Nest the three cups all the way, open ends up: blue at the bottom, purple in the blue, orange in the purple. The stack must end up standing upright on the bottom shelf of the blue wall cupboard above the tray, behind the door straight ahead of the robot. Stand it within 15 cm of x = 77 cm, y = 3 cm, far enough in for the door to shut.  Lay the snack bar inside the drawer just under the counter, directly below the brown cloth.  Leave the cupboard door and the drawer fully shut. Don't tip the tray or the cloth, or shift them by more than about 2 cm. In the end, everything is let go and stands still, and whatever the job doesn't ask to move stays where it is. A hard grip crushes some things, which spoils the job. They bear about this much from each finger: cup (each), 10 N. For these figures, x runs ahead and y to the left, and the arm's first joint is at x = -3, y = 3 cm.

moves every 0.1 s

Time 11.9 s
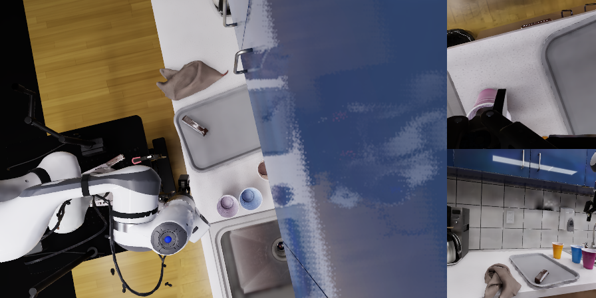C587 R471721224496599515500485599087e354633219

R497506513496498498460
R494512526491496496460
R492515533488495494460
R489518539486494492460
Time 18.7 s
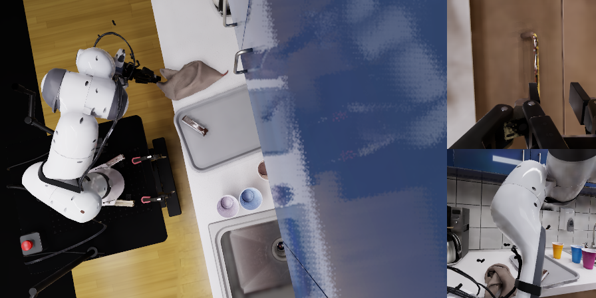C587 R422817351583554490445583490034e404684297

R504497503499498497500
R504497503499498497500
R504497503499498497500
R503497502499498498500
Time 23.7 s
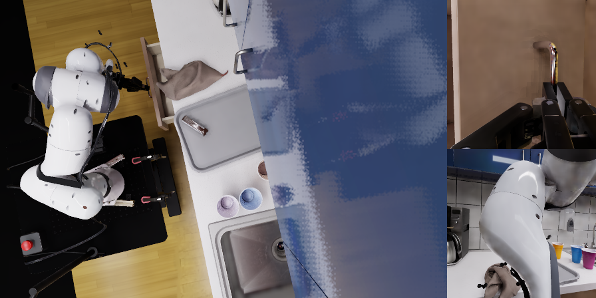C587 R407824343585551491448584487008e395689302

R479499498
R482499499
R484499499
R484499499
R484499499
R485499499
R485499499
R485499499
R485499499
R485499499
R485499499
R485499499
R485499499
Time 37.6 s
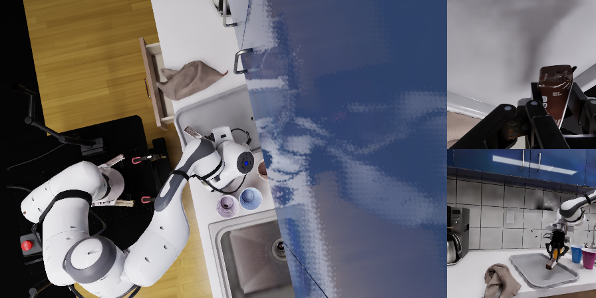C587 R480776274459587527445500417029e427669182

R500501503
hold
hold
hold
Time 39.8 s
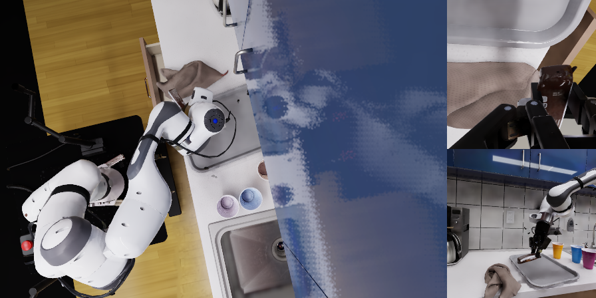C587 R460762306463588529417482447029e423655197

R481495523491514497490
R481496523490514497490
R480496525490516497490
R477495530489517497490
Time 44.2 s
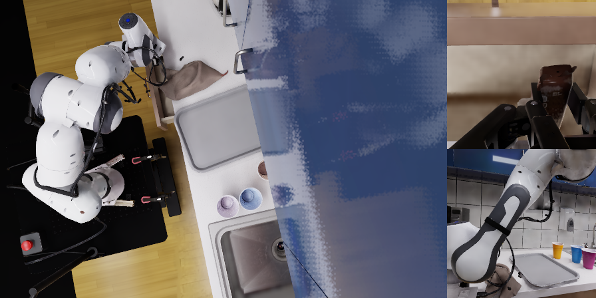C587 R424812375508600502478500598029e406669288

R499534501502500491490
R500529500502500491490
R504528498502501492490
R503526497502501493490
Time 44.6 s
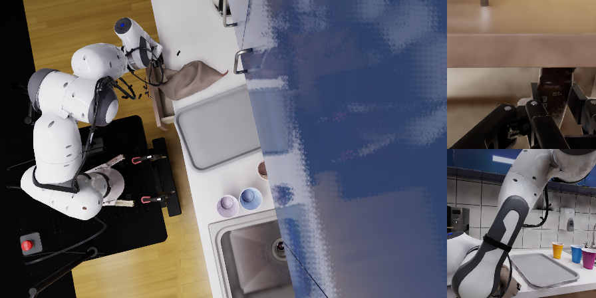C587 R424819377516599503478500597029e401673292

R502525496502501494490
R501523496501501495490
R501522495501501495490
R500521495501500496490
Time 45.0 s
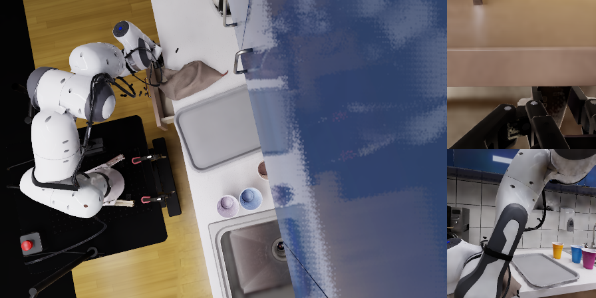C587 R425822377522598504478501598029e399676295

R500521495501500496490
R499520494501500497490
R499517494501500498520
R498514494501500499520
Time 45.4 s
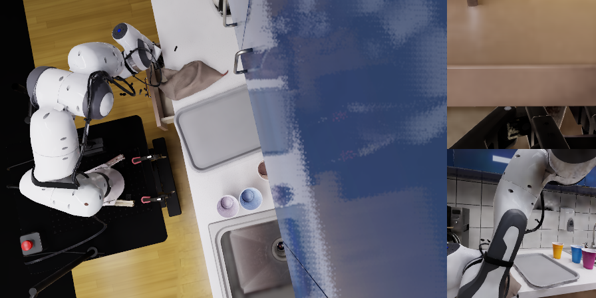C587 R425825377524597505478501598032e397678297

R498512494501500499520
R498511493501501499514
R498512492
R497511492
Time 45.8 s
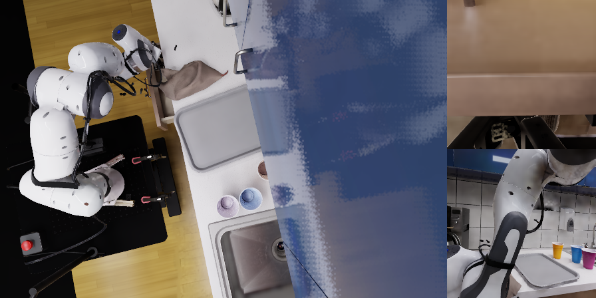C587 R426826377526597506478500598049e396679297

R497508493
R498504495
R499500497
R499497498
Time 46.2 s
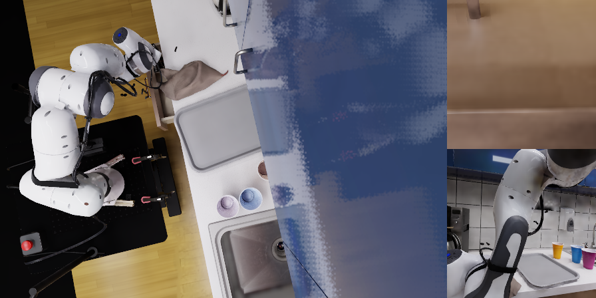C587 R425828376525597506479500598050e397680298

R500497499
R500497499
R500497499
R500497499
R500497499
R500497499
R500497499
R500498498
R500498499
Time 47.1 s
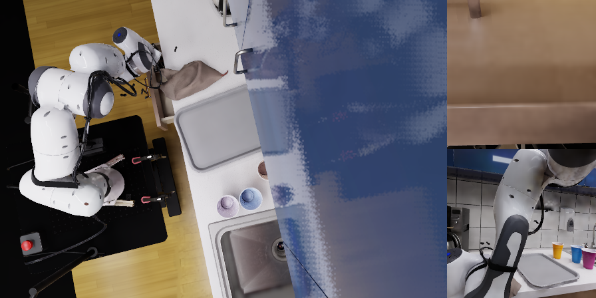C587 R425828376525597506479500598050e396679297

hold
hold
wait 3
R495482499499500502500
R490463498498500504500
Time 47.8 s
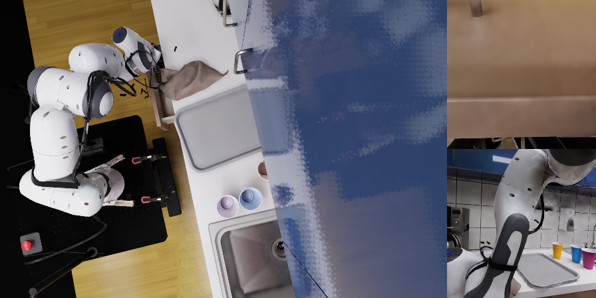C587 R425826376525597506479499598050e396677296

R484442496498500506500
R481428492497499508500
R473425487497499504500
R465428482498499499500
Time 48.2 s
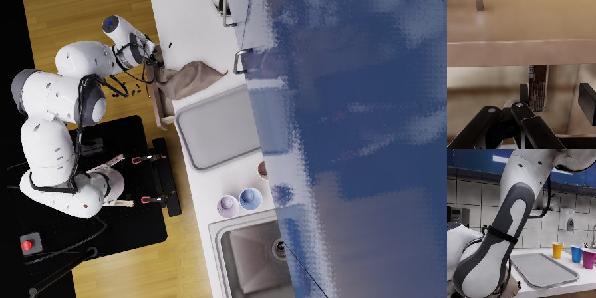C587 R420807378522597507478498598050e395665289

R456449478498500495500
R450468477499501493500
R450481478499501491500
R455497481500501489500
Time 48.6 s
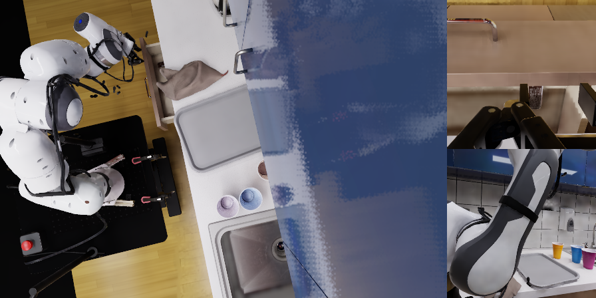C587 R404797373528596508477499597050e385655284

R461508484501501489500
R464514487501502489500
R476526492501502490500
R487536497501502490500
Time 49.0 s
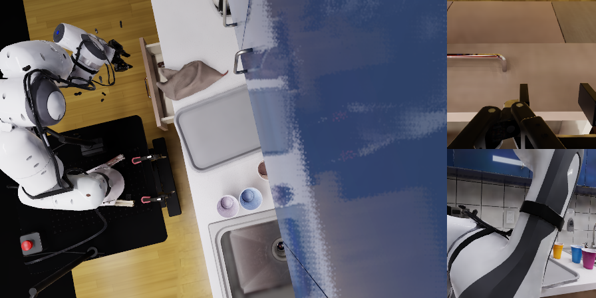C587 R392801367537592509477500597050e376655285

R495546502501501490500
R504554506501501491500
R508557512502501492500
R509555516502500493500
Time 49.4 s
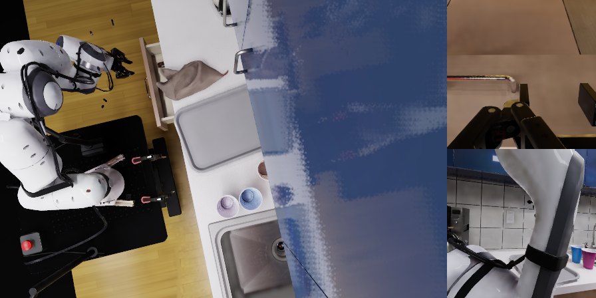C587 R392813364545589508479502598050e371662291

R507545518502500495500
R505540518502499497500
R504535518503499498500
R504532517503499498500
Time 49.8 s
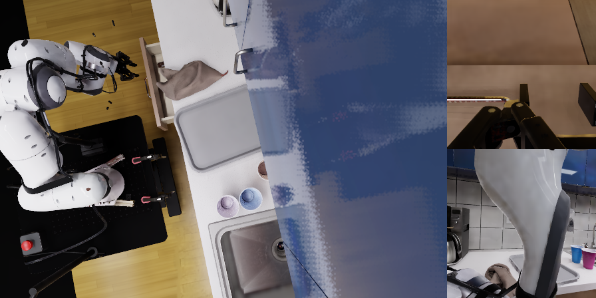C587 R394822365549587509479502598050e368670296

R503529516502499498500
R501527515
R500524514
R500522513502499499500
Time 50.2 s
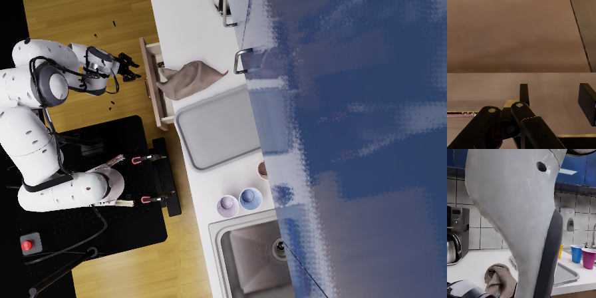C587 R395827366551586509479502598050e367674299

R500521512
R500520512
R500520512502499499500
R499517512
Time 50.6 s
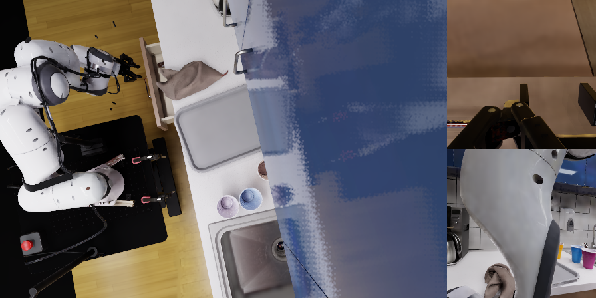C587 R395830366552585509480502598050e366677300

R499515511
R498513511
R499511510
R499511510
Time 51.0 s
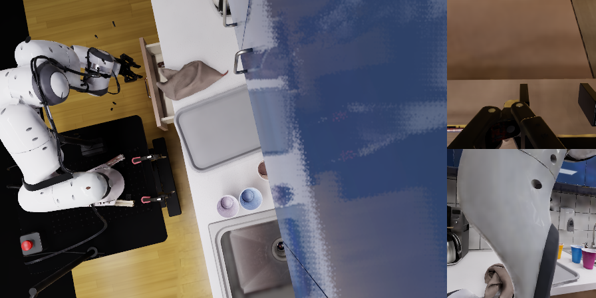C587 R395831367552585510480501598050e366678300

R499510510
R498510508
R499508506
R499505503
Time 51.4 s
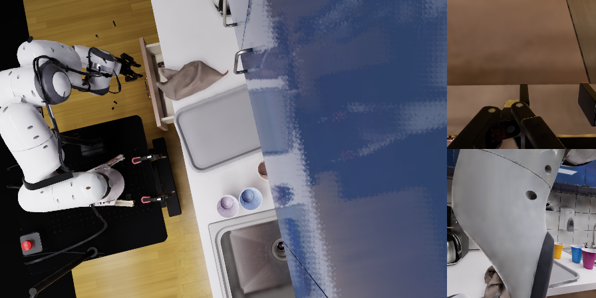C587 R395833369552585511479501598050e365680301

R500502501
hold
R500497499
R500497499
R500497499
R500497499
R500497499
R500497499
R500497499
R500497499
R514500502500500499500
